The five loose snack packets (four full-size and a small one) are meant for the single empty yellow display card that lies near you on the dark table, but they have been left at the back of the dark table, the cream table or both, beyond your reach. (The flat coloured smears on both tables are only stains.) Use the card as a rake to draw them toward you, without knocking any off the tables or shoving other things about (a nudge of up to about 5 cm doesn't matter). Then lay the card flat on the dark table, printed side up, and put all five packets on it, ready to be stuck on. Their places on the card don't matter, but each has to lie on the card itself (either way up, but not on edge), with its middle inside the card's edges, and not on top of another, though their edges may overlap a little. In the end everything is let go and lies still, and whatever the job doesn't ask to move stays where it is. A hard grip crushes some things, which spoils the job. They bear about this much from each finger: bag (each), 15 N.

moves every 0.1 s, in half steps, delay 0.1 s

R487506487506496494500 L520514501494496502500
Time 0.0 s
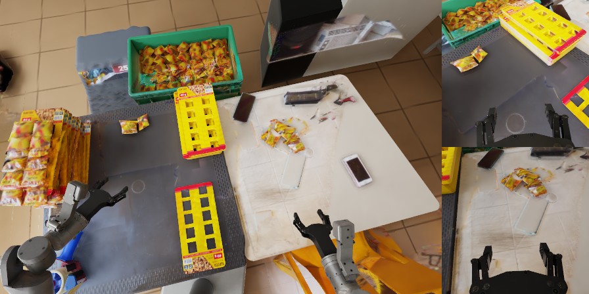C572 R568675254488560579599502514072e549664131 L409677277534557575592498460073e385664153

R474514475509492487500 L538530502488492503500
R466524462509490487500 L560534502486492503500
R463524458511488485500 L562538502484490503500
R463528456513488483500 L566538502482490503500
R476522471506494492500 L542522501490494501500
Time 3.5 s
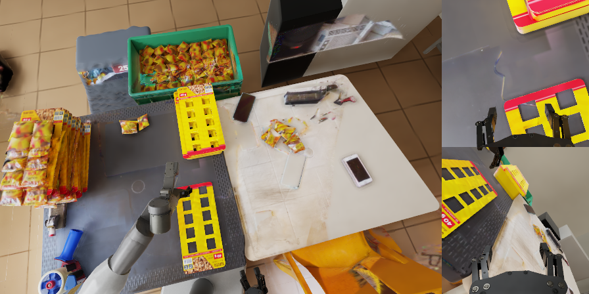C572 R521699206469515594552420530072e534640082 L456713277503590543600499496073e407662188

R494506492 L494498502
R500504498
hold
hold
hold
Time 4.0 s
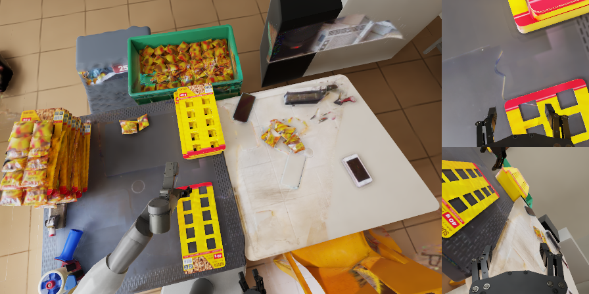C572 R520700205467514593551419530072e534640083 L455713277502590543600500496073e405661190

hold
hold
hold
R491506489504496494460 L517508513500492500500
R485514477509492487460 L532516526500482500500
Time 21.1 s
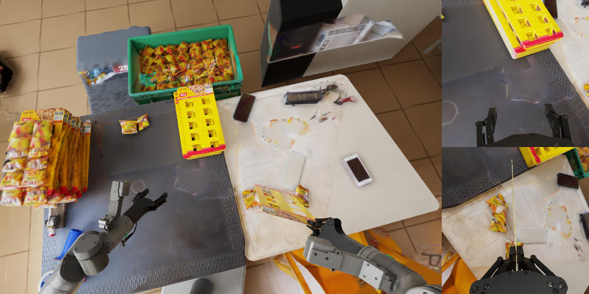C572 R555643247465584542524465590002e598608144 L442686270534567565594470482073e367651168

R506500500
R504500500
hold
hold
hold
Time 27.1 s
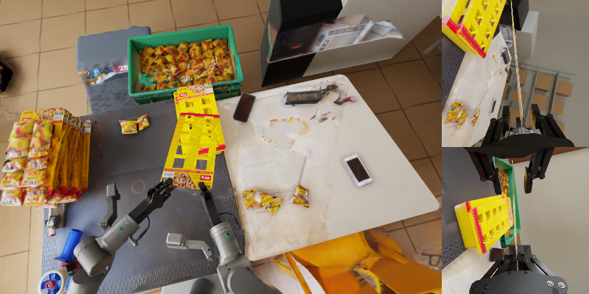C572 R481660275461532587502406535002e572644170 L461659276561528574502406534033e397668155

L509504511
L504502508
L502502504500500500467
L500500502500500500467
L500500502498500500480
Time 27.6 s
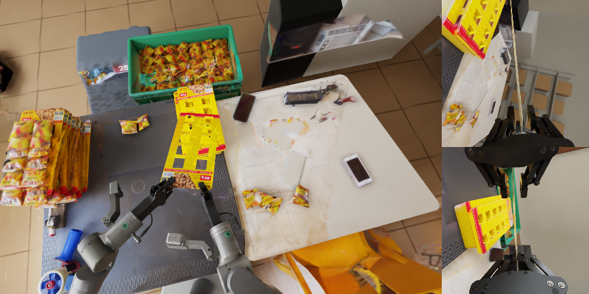C572 R481660275461532587502406535002e572644170 L462660278561528574502406534011e398669157

hold
hold
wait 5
R500502500502498500527
R500502500502498500527
R504504500500500500520
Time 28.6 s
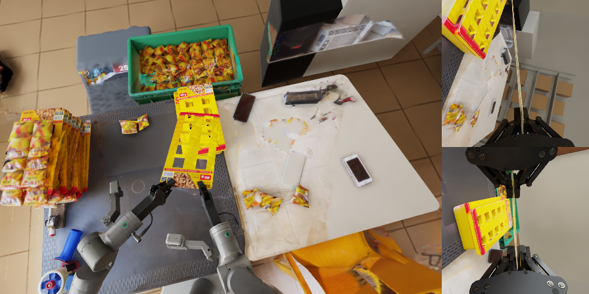C572 R481660275461531587502406534016e572644170 L462660278561528574502406535002e398669157

R504502500
hold
hold
hold
R511492479
R520484459
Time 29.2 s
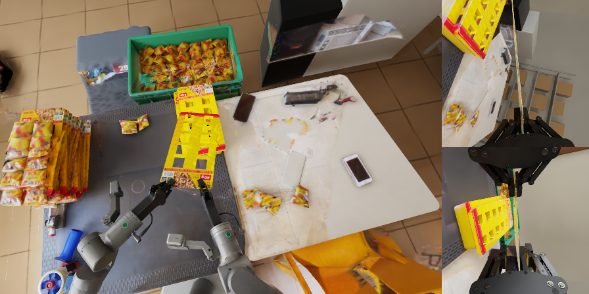C572 R482660274461531587502406534028e573643169 L462660278561528574502406535002e398669157

R535492450492504498540 L484494507498498500499
R545500447486506499540 L469488516494494500499
R538500460490504499526 L467486518496492500499
R535514482486506499507 L459480522494490500499
R540528496478508497500 L446474529488488499499
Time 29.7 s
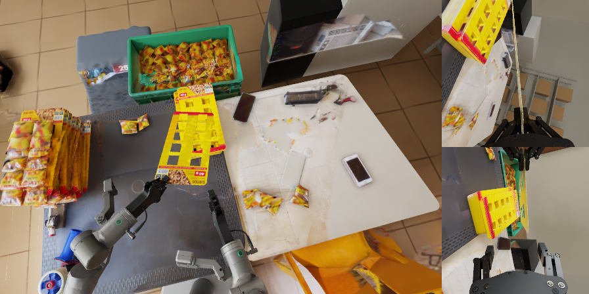C572 R491660263464539585502409542067e581639162 L457659280558532575500408539002e398668160

R542528503480510497500 L440466536490486499499
R543526507482510497500 L440472536490486501499
R542530503478510497500 L438478536490488501499e511496543
R542526505480510495500 L438476538490488499499e511494545
R543526507480510495500 L438480540488488497499
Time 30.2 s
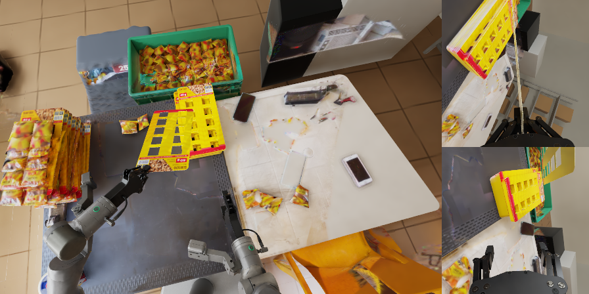C572 R501669263472557577505420560067e583637162 L442653288550540577495413549002e397667169

R543528507478510497500 L436486542488488499499
R543526507480510497500 L436488542488488499499
R545526507480510497500 L438492540488490497499
R544528505478510497500 L436496542488490497499
R545526507480512495500e495498512 L436500542488490499499
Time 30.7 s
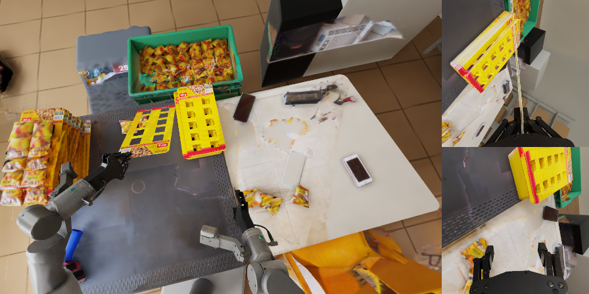C572 R511678263480573566508434575067e583634165 L427651298544548576488420558002e395663181

R543526507480510495500e495500514 L438498542488492499499
R536528506478510499500 L436500542488492497499
R541526508480510497500 L436498542488490497499
R541528508480510497500 L440506542488492497499
R538530504478510497500 L440510542486494497499
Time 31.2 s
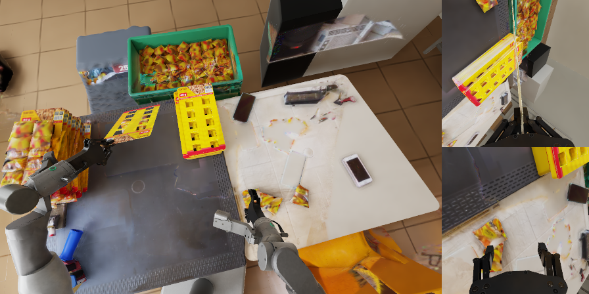C572 R523686263488585551514451586067e583632169 L412653309540556573482427566002e391656191

R536528504480510497500 L442514540486494497499
R542534505478510497500 L452514535490496497499
R548544505474510496500 L462520528490498499499
R537534508480508497500 L473516520492500498499
R533534508482508497500 L489506509
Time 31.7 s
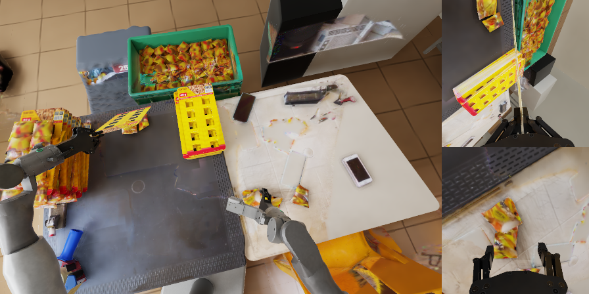C572 R534696263494595532521470593067e580630175 L400657317539562568478435573002e388648200

R540546506478510497500e486480537
R540544506478510497500e486476539 Le510504503
R543542509482508495500 Le512504503
R533544508484508497500
R528542504484508497500
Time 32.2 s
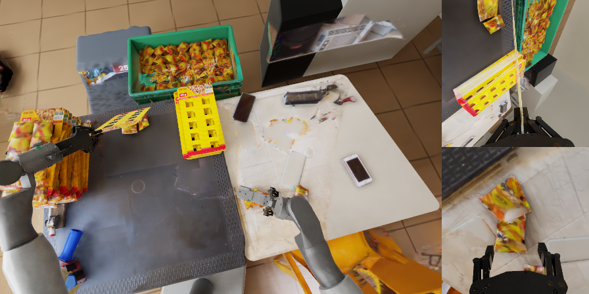C572 R544707264498599514528487595067e576627182 L399658318540563567478436574002e389647202

R522532505488504499500
R512520505492502498500e487484523
R510518503494504498500e489482523
R514514507496502496500
R510514505494502498500
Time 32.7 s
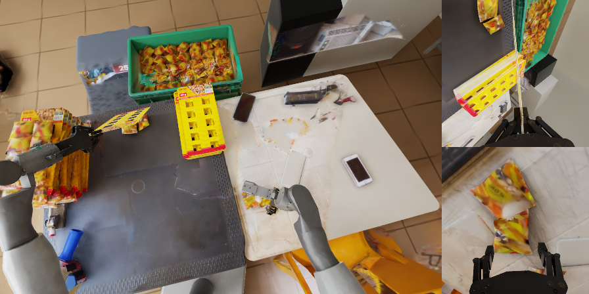C572 R549715264500600505532496594067e572626188 L399658318539563567478436574002e389647202

R504510504
R504508504498500500500
R506508502496500500500e493488514
R504510502e491486517
R508506508498500498500
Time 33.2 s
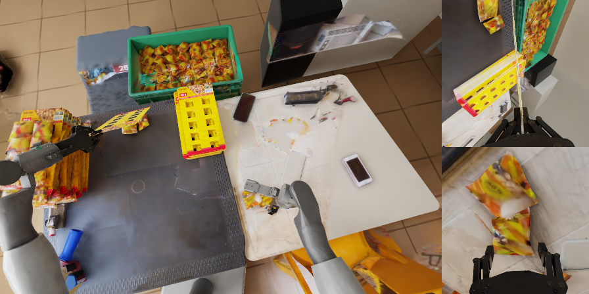C572 R551718264499600500534500594067e569626191 L399658318540563567478436574002e389647202

R504504504
hold
R498498502
R496498502
R496498502
hold
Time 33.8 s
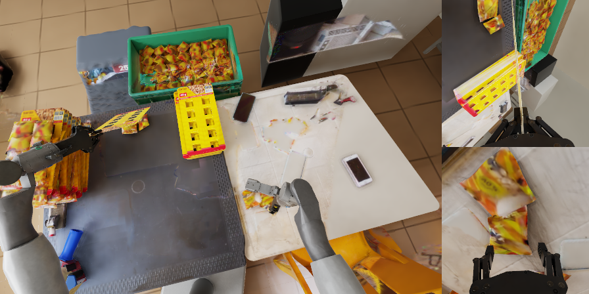C572 R552719265500600500534500594067e568625192 L399658318540563567478436574002e389647202

hold
hold
L498514502
L496528504500498502499
L498534500
L502534496
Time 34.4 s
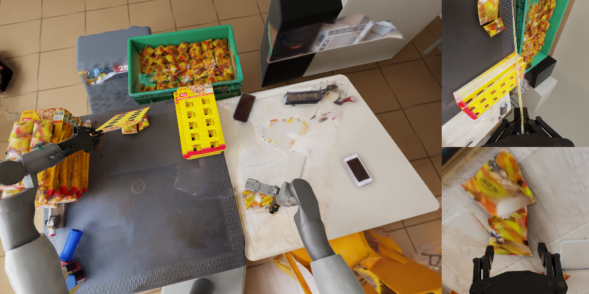C572 R551719265500600500534500594067e568625192 L398660318539563567478435573002e389647201

L500530494
L500528492
L503520480
L506510466502500502499
L507510451504500502499
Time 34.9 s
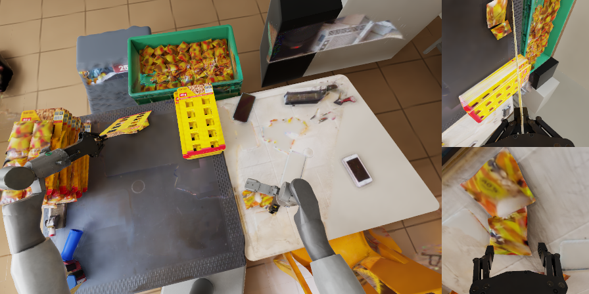C572 R551719265500600500534500594067e568625192 L399666315538563568478435573002e390651197

L507510445e511540449
L508512435504500500499e512542441
L510512429506500502499
L505512452
L507512451
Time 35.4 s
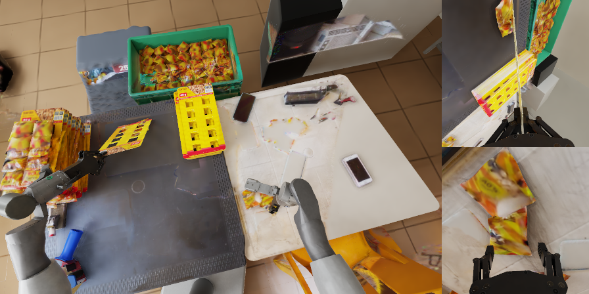C572 R551719265500600500534500594067e568625192 L401668301538561570479432570002e391660183

L510510437504498500499
L507512449
L505512450502500502499e495514442
L508510437504500502499e496514428
L505510452
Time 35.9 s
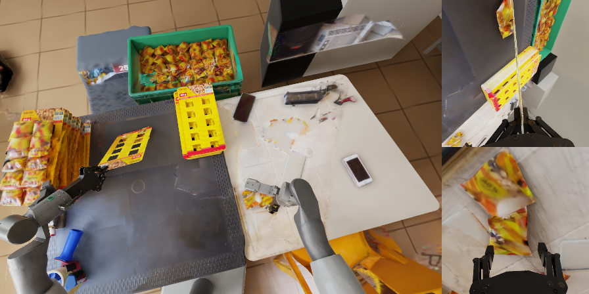C572 R551719265500600500534500594067e568625192 L403670288537558572479429568002e392665170

L507512449502500500499
L508512435504500502499
L507512449
L505510450
L506508438502502500499
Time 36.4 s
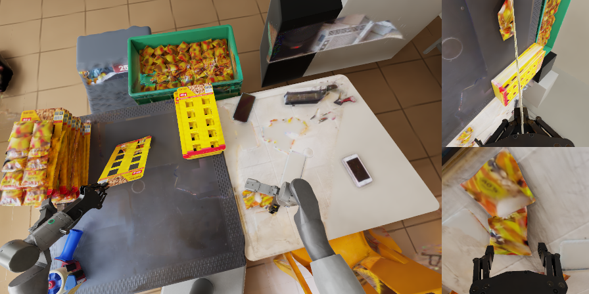C572 R551719265500600500534500594067e568625192 L404672276536557574480427566002e394667155

L505510452
L503510450502502502499e500494440
L504510434e505490424
L501510448
L501510450502502500499
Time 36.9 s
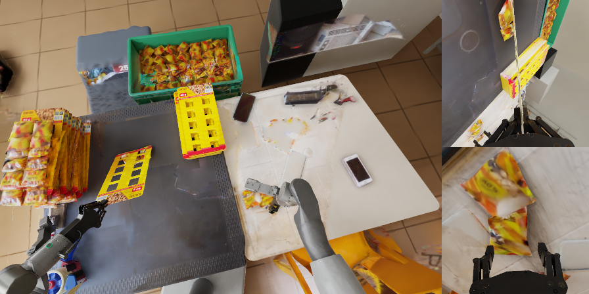C572 R551719265500600500534500594067e568625192 L405673262537555575482425564002e397667140

L502510436
L501510450
L501510450500502502499
L504508436504502502499e505466420
L501508450e498468434
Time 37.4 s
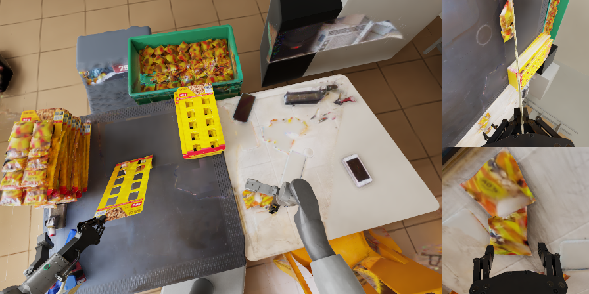C572 R551719265500600500534500594067e568625192 L406675249538553576483423562002e401663127

L503512446500502502499
L502510438
L501510450500502500499
L499510458e507468457
L502508460e514470459
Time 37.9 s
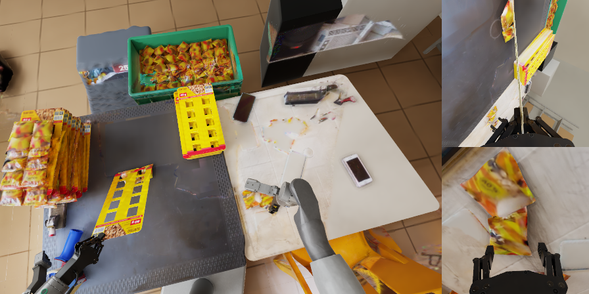C572 R551719265500600500534500594067e568625192 L406676236539551576485422560002e405656112

L502508462500502500499
L500506474
L499500490504500502499e484474475
L500494500510500503499e468468470
L508502492512502503499
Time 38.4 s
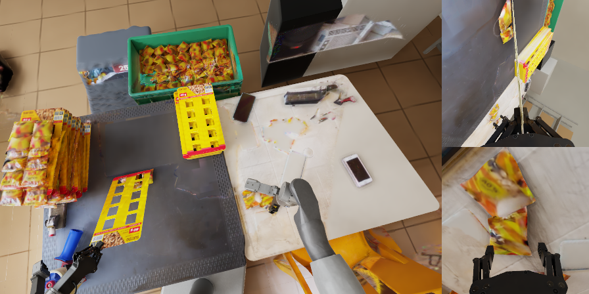C572 R551719265500600500534500594067e568625192 L406676231538549579486419557002e408651105

L509504485514502503499
L507508486512500501499e504468470
L505506490510498501499e482464471
L505510484508500502499
L505508484510500501499
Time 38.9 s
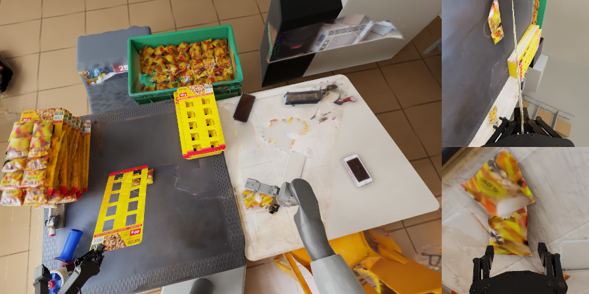C572 R551719265500600500534500594067e568625192 L407676229537540584489412546002e408644099

L503508490506500502499e485474483
L504504496e471478486
L506506494
hold
hold
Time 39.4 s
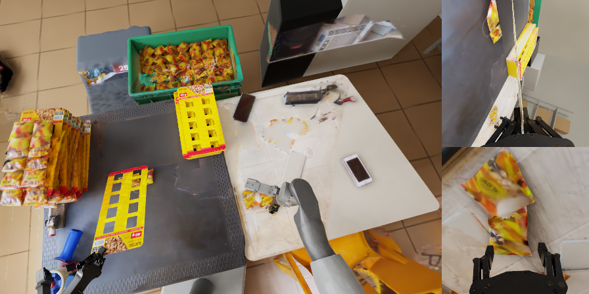C572 R551719265500600500534500594067e568625192 L408678227537537585490410543002e408640096

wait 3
L521508491504500500499
L543516481508500502499
L558522472508500500499e532466474
L562524468510500499499e518456471
L566530462508500500499
